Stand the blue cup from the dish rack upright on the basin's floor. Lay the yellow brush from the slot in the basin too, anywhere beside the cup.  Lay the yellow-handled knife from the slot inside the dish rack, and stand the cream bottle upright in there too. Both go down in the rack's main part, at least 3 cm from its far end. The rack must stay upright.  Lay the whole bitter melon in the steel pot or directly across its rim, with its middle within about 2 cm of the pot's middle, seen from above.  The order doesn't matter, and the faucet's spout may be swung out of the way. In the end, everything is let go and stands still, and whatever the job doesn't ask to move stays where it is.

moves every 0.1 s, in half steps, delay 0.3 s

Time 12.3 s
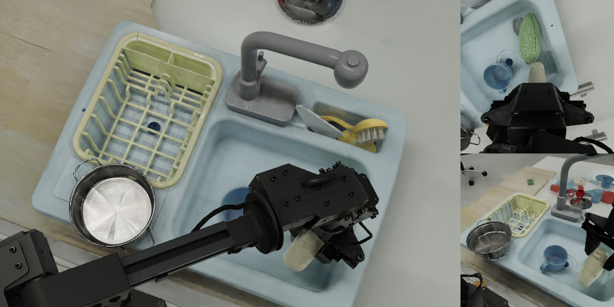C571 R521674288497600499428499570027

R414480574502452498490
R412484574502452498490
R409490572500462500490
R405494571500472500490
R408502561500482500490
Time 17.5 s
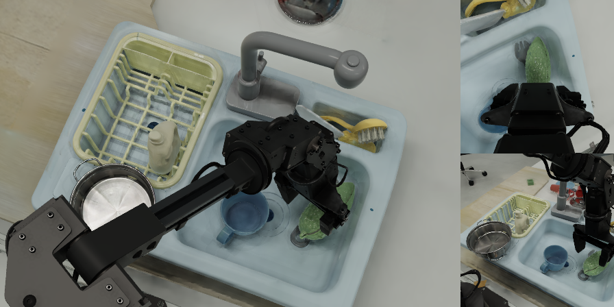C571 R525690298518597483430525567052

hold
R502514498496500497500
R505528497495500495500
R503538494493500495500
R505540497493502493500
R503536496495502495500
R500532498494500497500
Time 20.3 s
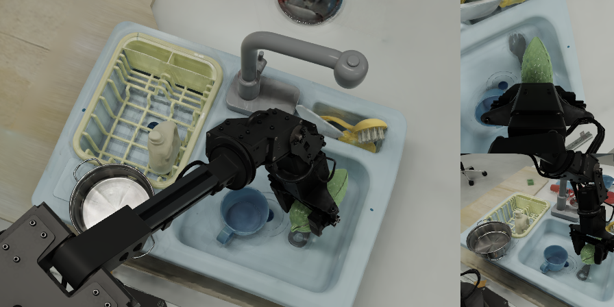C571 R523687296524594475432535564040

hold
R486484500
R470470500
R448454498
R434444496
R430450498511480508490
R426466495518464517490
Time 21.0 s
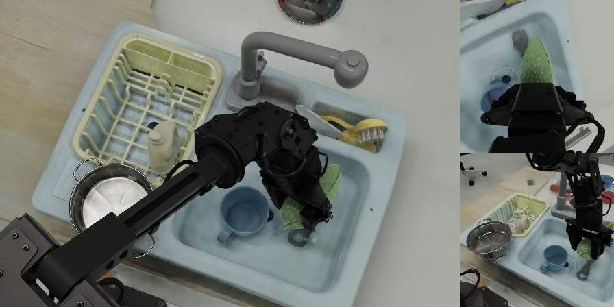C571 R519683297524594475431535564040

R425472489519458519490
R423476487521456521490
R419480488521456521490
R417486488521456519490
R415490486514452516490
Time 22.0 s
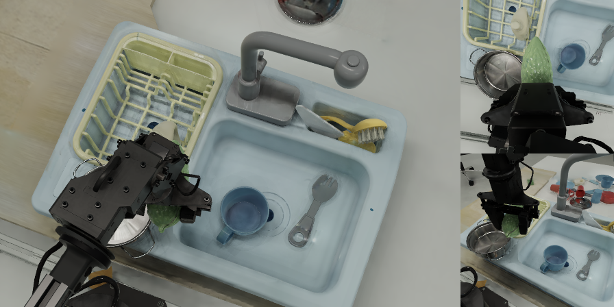C571 R481669294502600506401502510040

R477538495498486500490
R492548497
R501548496
R501542496
R501528496496502499514
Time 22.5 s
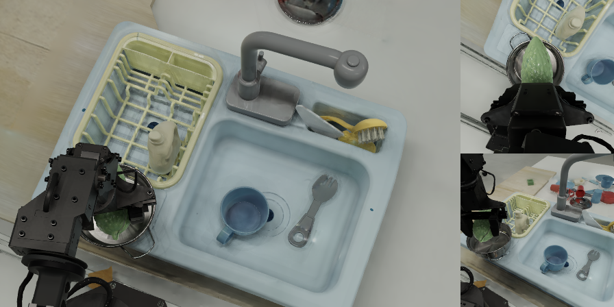C571 R469674292499600506402500483040

R501514496494502499513
R500506498498502500511
R502506498
R502506498
R502506498
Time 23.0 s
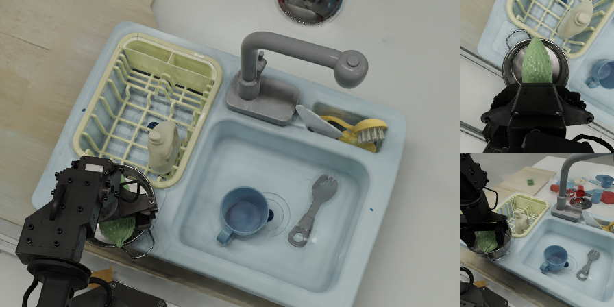C571 R469679292500600507402501483051

R502506498
R502506498
hold
hold
hold
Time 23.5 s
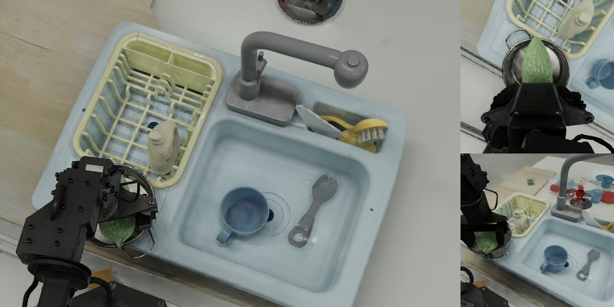C571 R469679292500600506402501483051

hold
R502480502
R502462500
R510448503
R517440509
R539456510506488501500
R555478512508476503500
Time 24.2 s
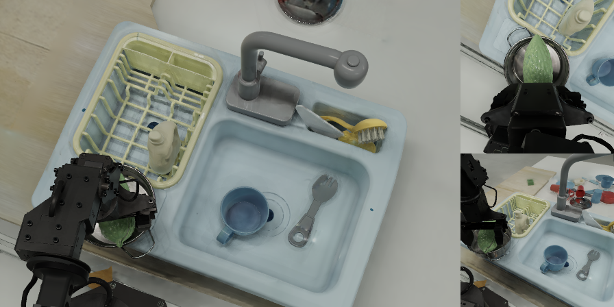C571 R469676291499600504401500483051

R581492514509474505500
R598496518512470504500
R613500518514474504500
R617500517511470506500
R617502517511468508500
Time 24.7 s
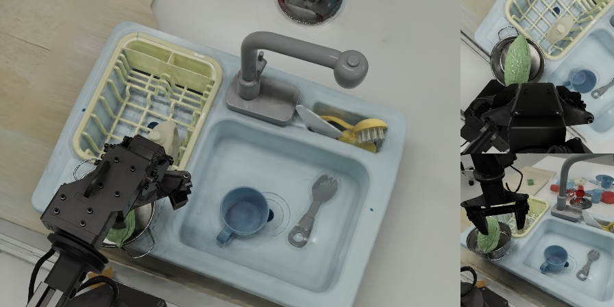C571 R481670294496600509409499460051

R614506519511466508500
R614510523511464508500
R611512526511462508500
R606518534509462509500
R601522541506462511500
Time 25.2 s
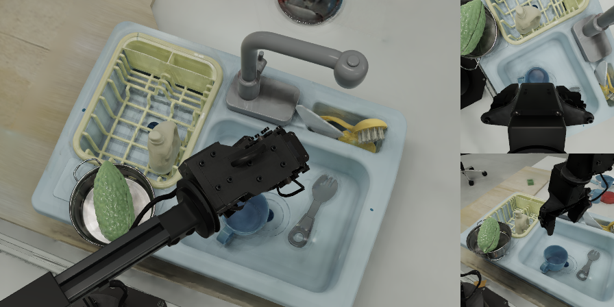C571 R507670300487598517429503430051

R593528552504460515500
R586534559502464516500
R571536557502468516500
R558538557502470514500
R540528542501478510500
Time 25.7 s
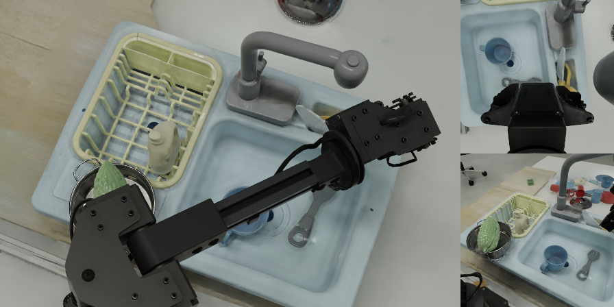C571 R532672311474595517457504410051

R525520534501482506500
R509510520501488504500
R503502508502494500500
R497496506
R499494504
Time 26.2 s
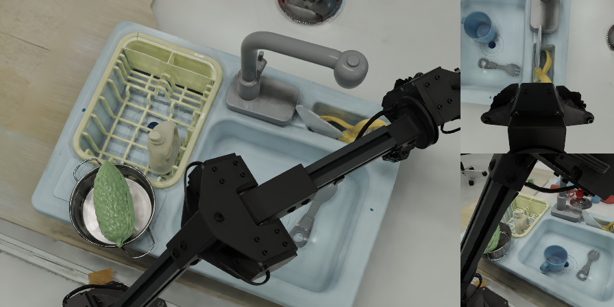C571 R544679320463592511472501404051

R497494504
R497494506
R499494504
R500496502
hold
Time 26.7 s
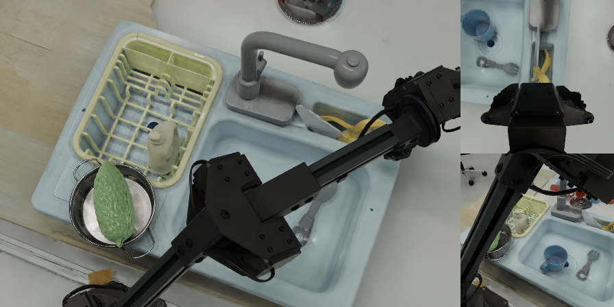C571 R545679320463592511473501404051

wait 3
R492514503
R485528506
R481536505
R483532504
R490514503502500500460
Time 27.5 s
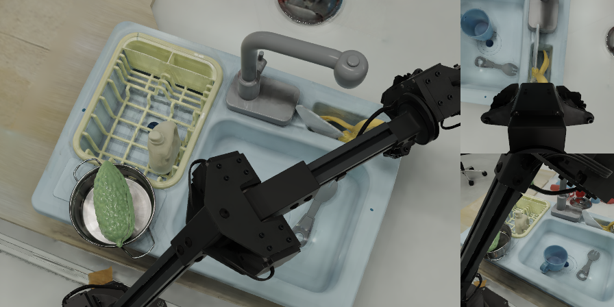C571 R544681321463592511475502403051

R496502501502500498460
R500498500500500498462
R500498498500500498470
R502498498500500498470
R500498498500502498470
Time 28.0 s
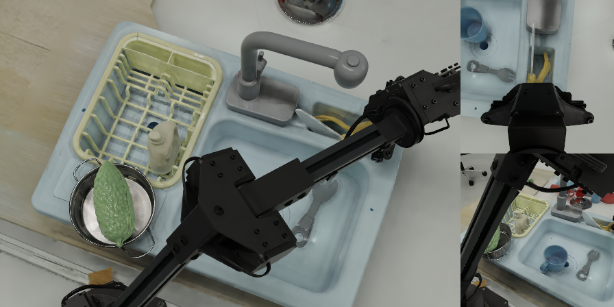C571 R541686322462592511475502403031

R505484497
R511466496
R516444484
R520432477
R517432468
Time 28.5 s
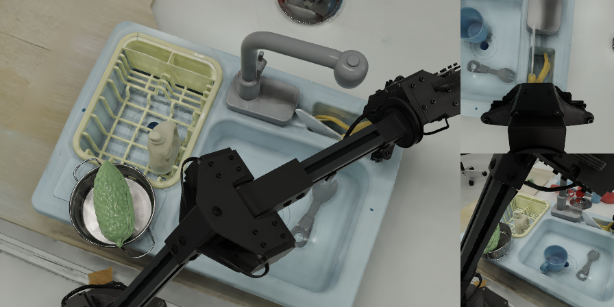C571 R541685322462592511476502403031

R514436460
R509450465
R508462471
R505480482
R505492491
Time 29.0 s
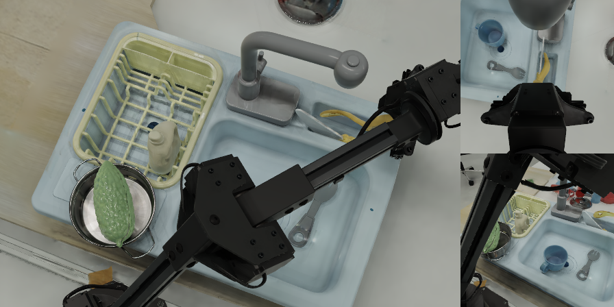C571 R542671318461591511478502402031

R505496493
R505498495
R505496495
R505498495
R503500494
R503500496
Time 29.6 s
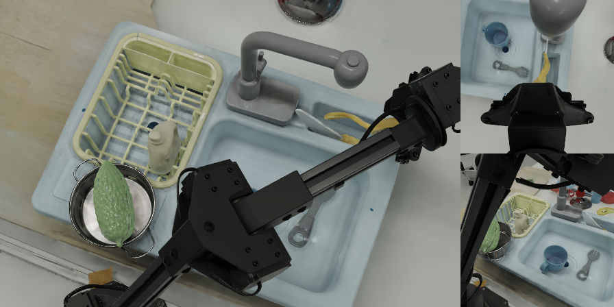C571 R543667316462592511477502403031

hold
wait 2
R485508490503500505490
R473514480505500509490
R453524465510502514490
R437532459516502514490
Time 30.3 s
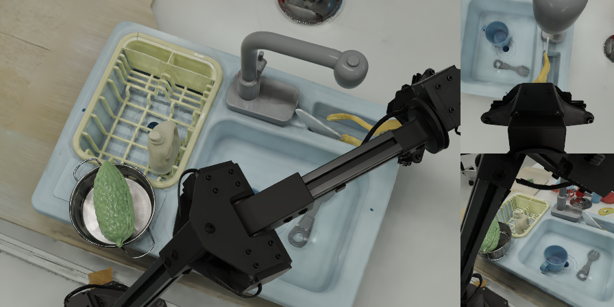C571 R543667315462592512476502403031

R426544465516504516490
R423550475518508517490
R428558492516506516490
R437558503512506514490
R454550508509504509490
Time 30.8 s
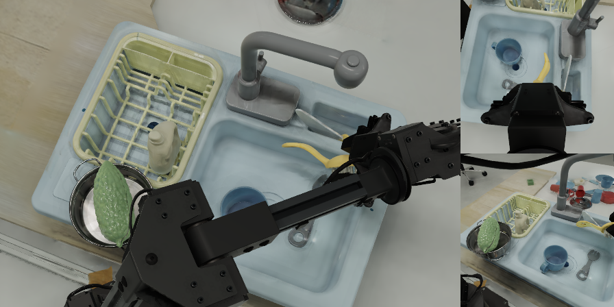C571 R529677307451584521473509404031

R467544507505502505490
R478542509
R481544507
R481542507
R481540505
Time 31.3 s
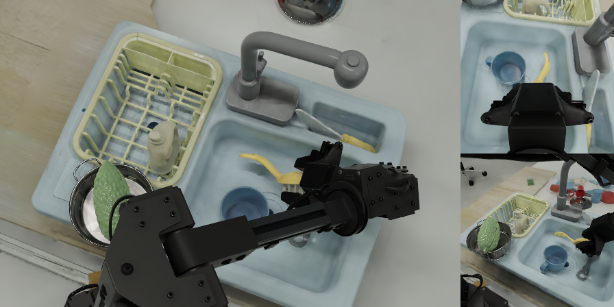C571 R519689307446578531467515407031

R487526504499498504514
R490512503499498504510
R493506503500498502508
R493506503
R493506505
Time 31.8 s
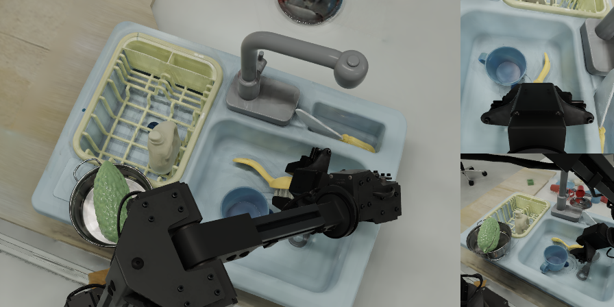C571 R517695307447579532467516407036

R493506503
R495506503
R496504501
R496502501
hold
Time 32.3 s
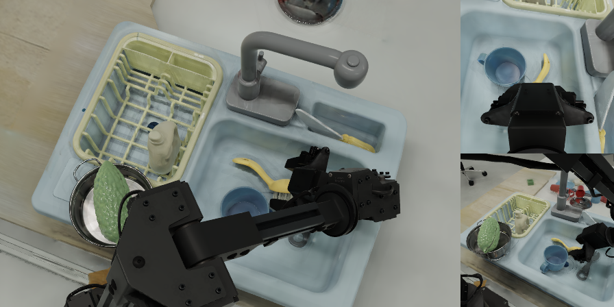C571 R516696308446578531468515407040

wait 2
R508482497
R519462493
R529442492
R541430494
R544436500503512480490
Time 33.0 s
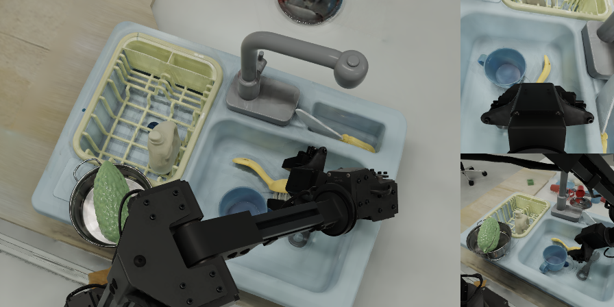C571 R516695308444577531469515406040

R544448504503522464490
R541454512505528452494
R538456520507528451500
R530466533506524458500
R522478542503520468500
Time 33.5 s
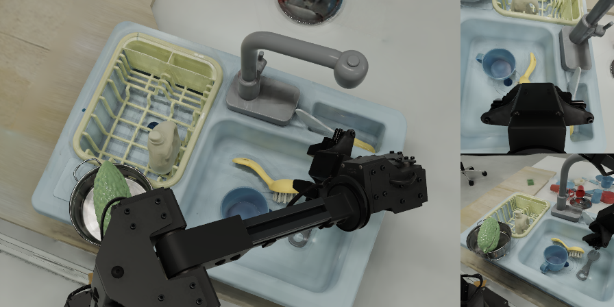C571 R524683310458582538464523410031

R514492542499512478500
R507500537498508486500
R503500523499504494500
R501498508
hold
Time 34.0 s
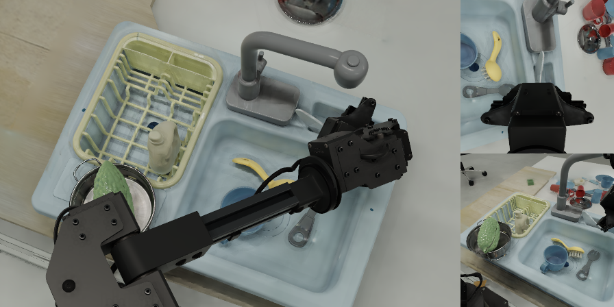C571 R531679318491589546456537419031

R503496496
R500496498
R500496498
R502496498
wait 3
R489508508
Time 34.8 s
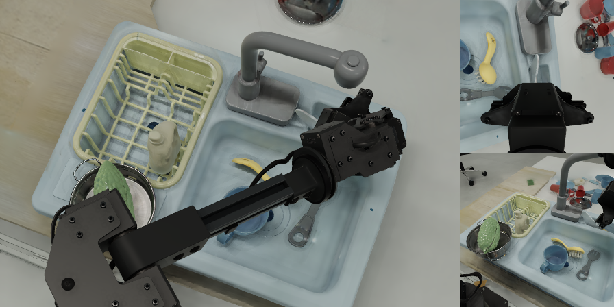C571 R531679320493589545456538419031

R475516517
R466526523
R460534524500498500500
R469530522
R477528517
R488516510500500500470
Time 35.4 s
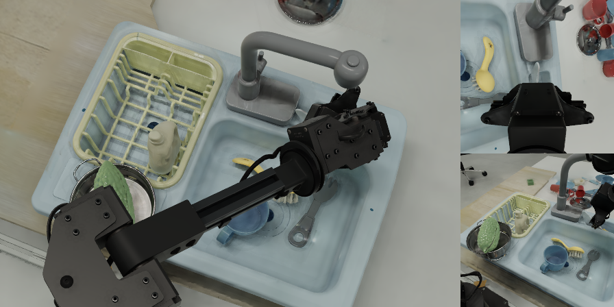C571 R528683323494589545456538419031

R491508505500500502470
R496502499500500502483
R496502499
R496502499
R496504501
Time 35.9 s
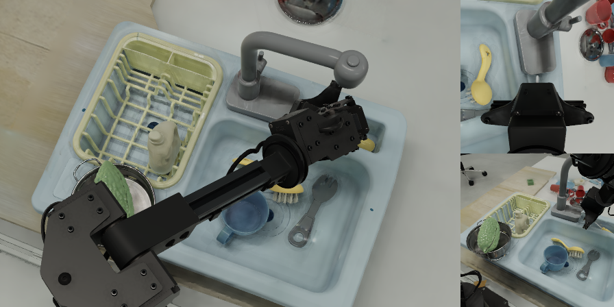C571 R525686326496589545457539418003

R496486497504498499498
R495470493505494497498
R494452489509490493498
R496438487512488490498
R495434481512490490498
R498436471509494491498
R498452471505498493498
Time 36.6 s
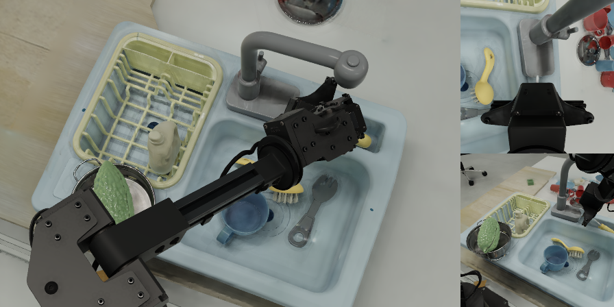C571 R523681325494588547462541417003

R500464474503500494498
R502480484
R503490490
R503496494
R503496494
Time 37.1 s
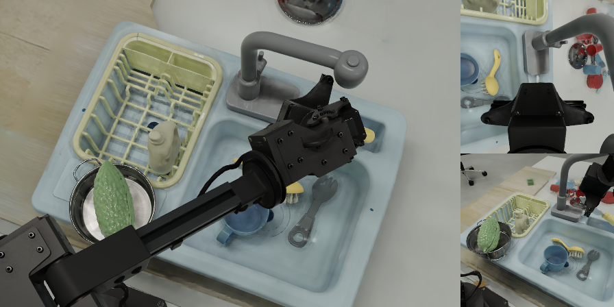C571 R521671320495586550466546418003

R503496496
R503496496
R503496496
hold
hold
hold
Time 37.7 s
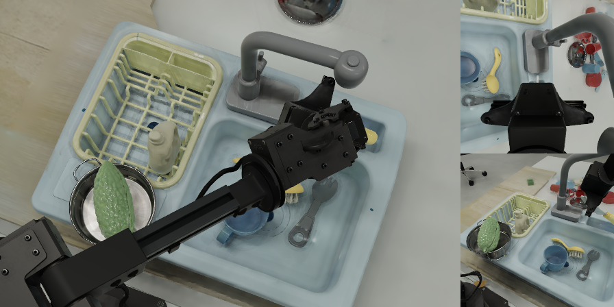C571 R521670320496586551467547418003

hold
R482498499491514507498
R462494498482528516498
R443490500475532519498
R432488506473532520498
R432488510473532520498
R432488510473534520498
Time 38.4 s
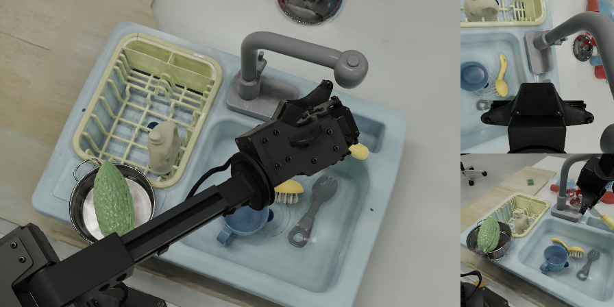C571 R518669318497590544451537421003

R435490515473534520498
R437490517473532520498
R440490524474536514498
R437494527475538508498
R434498535477538503498
